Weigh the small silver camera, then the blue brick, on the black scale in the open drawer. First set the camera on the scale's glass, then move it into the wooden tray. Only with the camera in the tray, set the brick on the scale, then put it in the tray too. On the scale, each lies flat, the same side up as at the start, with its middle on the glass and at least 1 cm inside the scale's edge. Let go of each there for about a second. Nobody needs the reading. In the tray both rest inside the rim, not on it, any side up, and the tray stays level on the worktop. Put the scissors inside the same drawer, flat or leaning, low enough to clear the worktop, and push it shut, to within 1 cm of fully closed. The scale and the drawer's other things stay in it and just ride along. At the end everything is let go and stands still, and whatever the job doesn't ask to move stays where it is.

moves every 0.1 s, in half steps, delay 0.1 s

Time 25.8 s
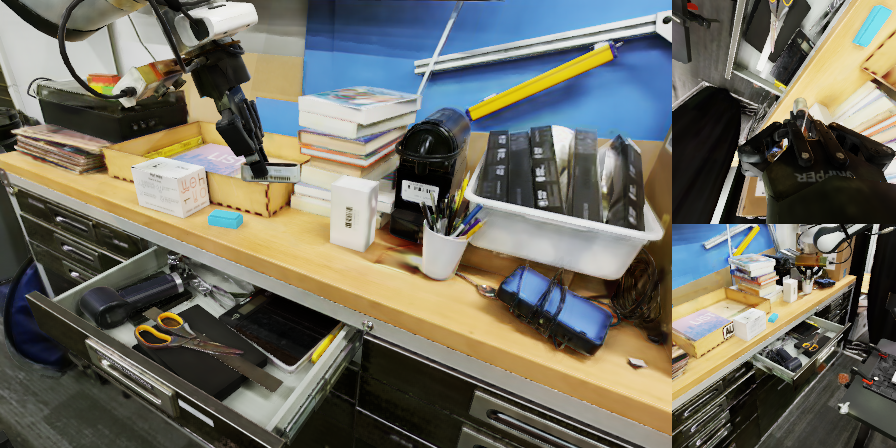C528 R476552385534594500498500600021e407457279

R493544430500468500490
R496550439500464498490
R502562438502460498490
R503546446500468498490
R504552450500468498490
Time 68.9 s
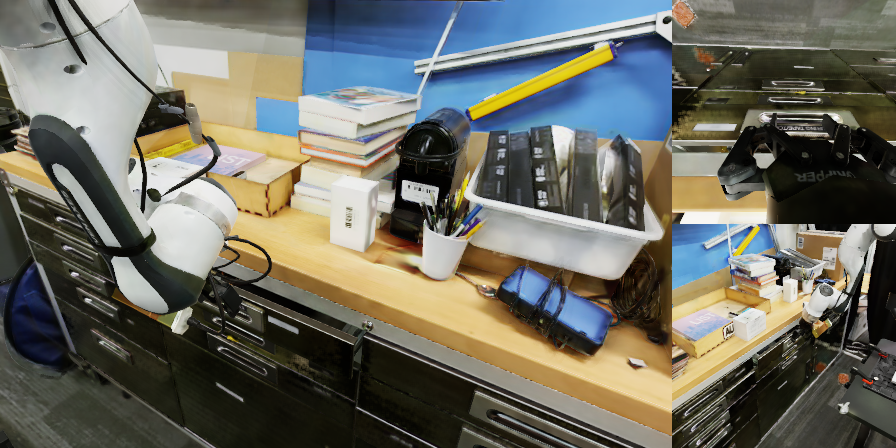C528 R450626398520591536413500549080e430481313

R518490537
R515490531
R514490529
R514490529
R512490526
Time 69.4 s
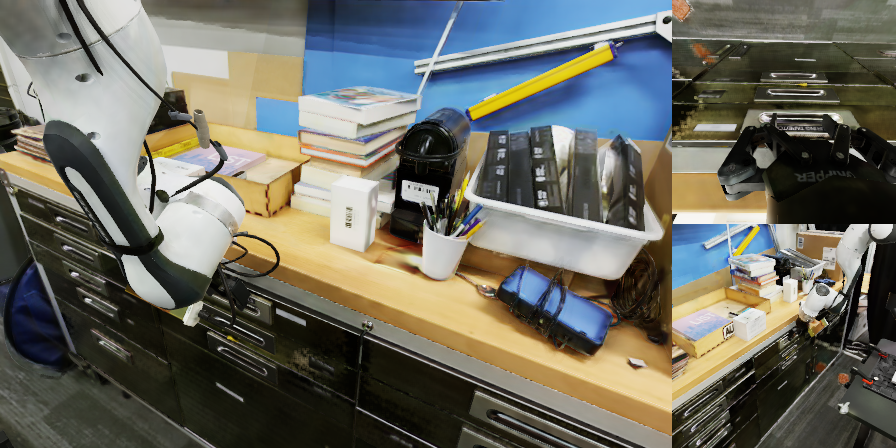C528 R453626402521591537413500550080e431483315

R510490524
R510490524
R511490522
R511488522
R511486522
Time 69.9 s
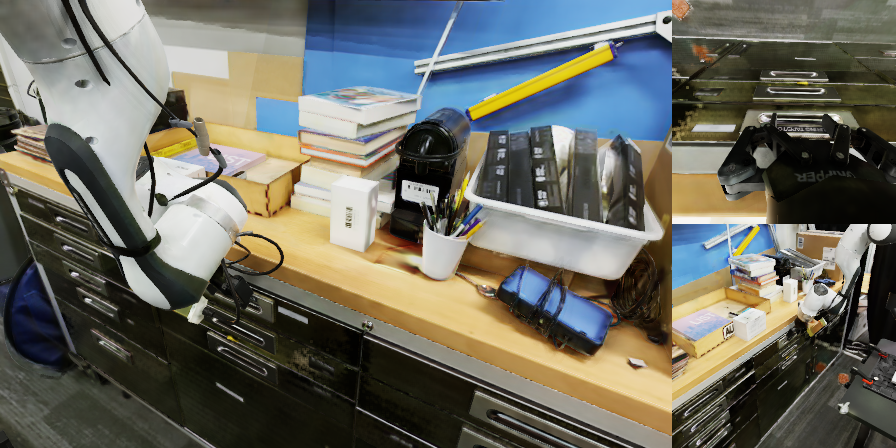C528 R453627403521591536413500549080e431484316

R511486522
R511486522
R511486520
R511486520
R511486522
R500476502502502498509
R490466484500502500509
R481458468498502502507
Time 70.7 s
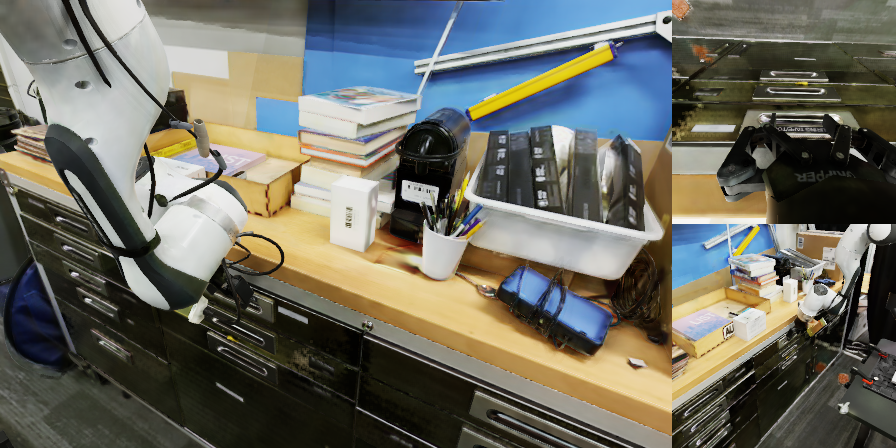C528 R453627404521591536413500549089e431483315

R473454453
R469452444496500501500
R471454442494500501500
R476460449
R478464452
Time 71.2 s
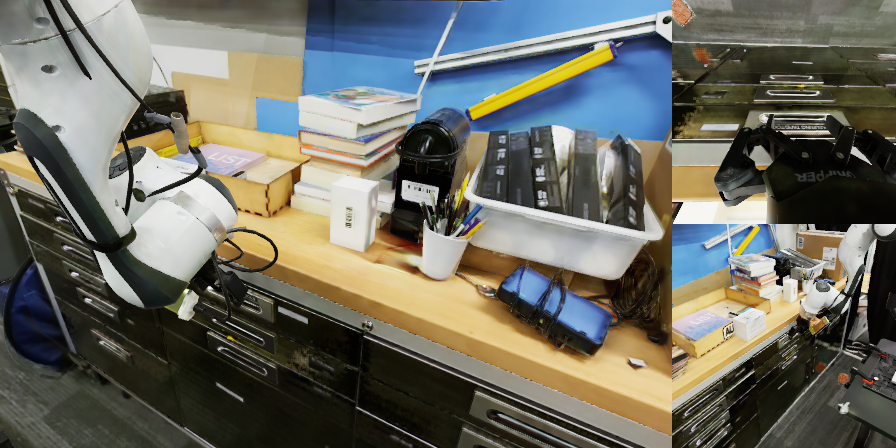C528 R450623400519592535413499549089e429480312

R479468454
R481472458496500501500
R482472461
R484474465
R484474465
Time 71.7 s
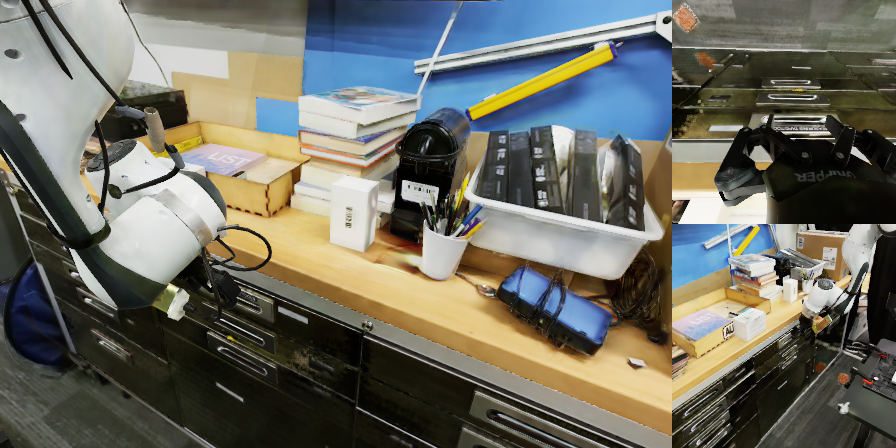C528 R448621396518592534413499549089e427477310

R484474465
R487476469
R488476474
R490478476
R491480478
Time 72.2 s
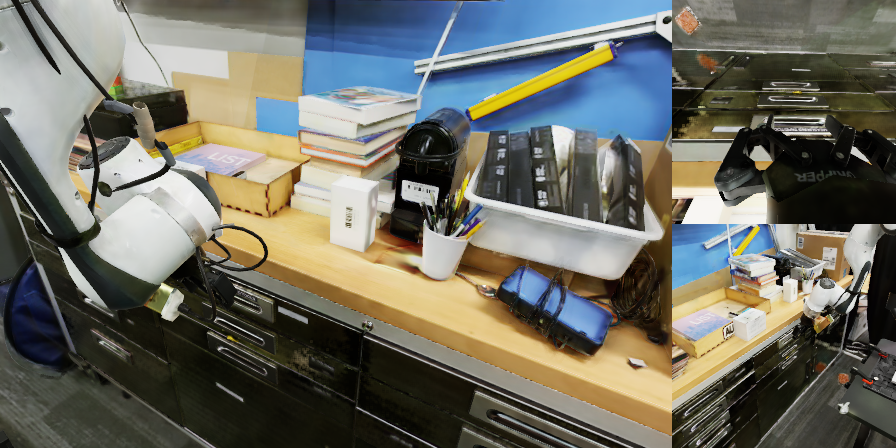C528 R447620394518593533413499549089e426475308

R491482478
R491482478
R493482481
R494486487
R497492491
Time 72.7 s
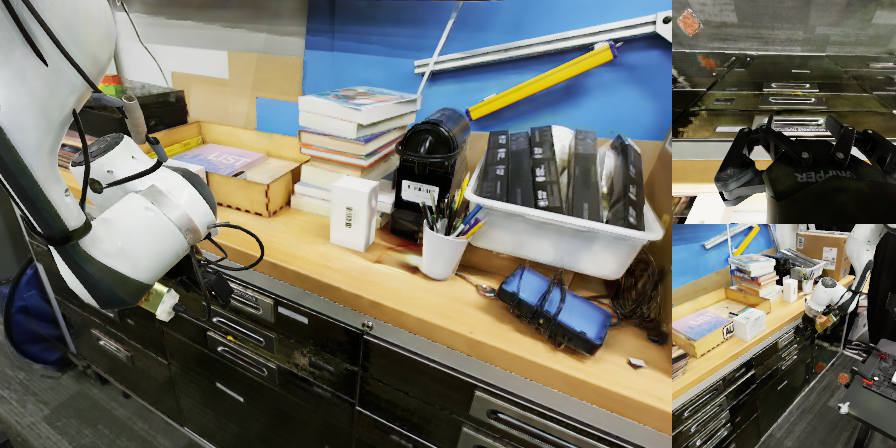C528 R446618392518593533413499549089e425473306

hold
hold
R502504502
R503504505
R503504505
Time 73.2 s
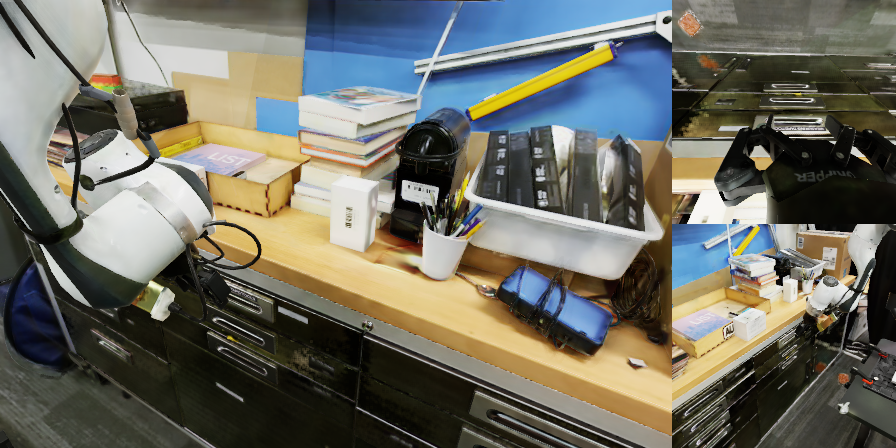C528 R446617391518593533413499549089e425472305

R503504505
R503504505
R503504505
R503504505
R503504505
R501504504
R501504506
R501504504
R501502504
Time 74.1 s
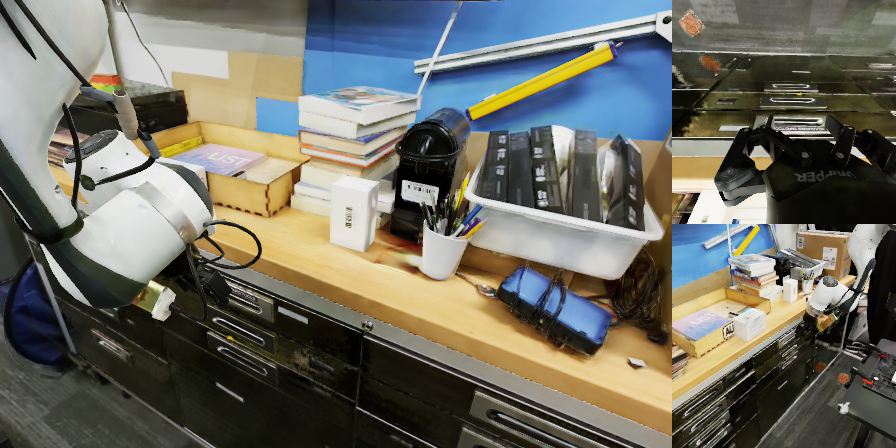C528 R446617391518593533413500549089e425472305

R500502502
hold
hold
hold
hold
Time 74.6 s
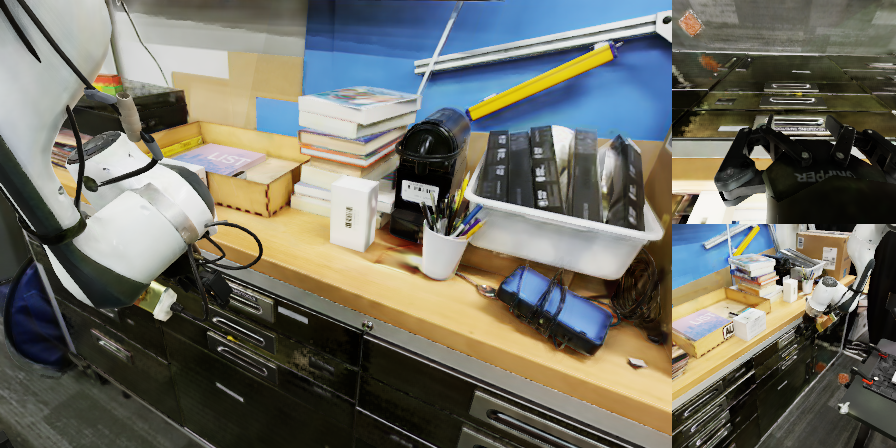C528 R446617392518593533413500549089e425473306

hold
hold
hold
hold
hold
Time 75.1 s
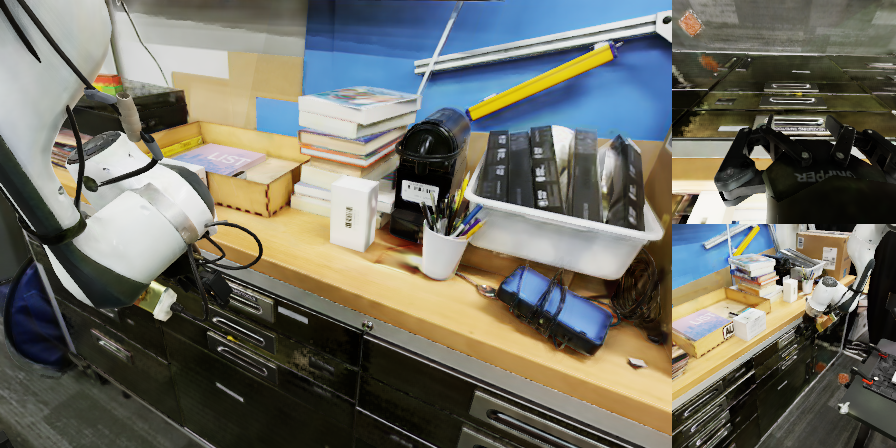C528 R446617392518593533413500549089e425473306

hold
hold
hold
hold
hold
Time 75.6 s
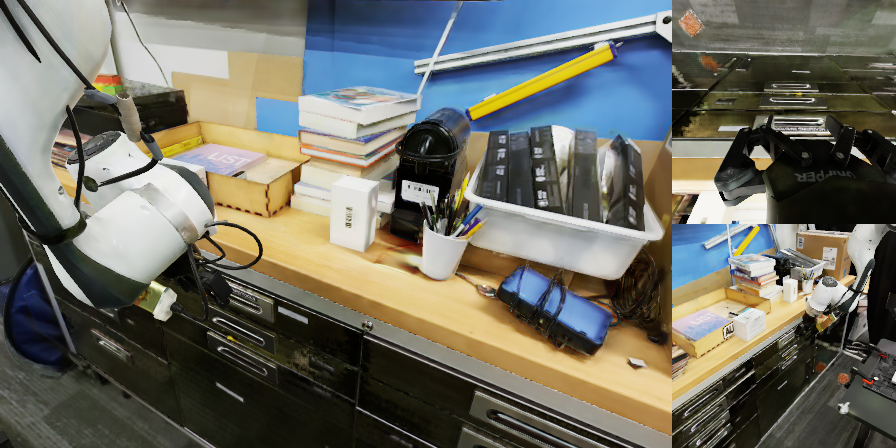C528 R446617392518593533413500549089e425473306

done
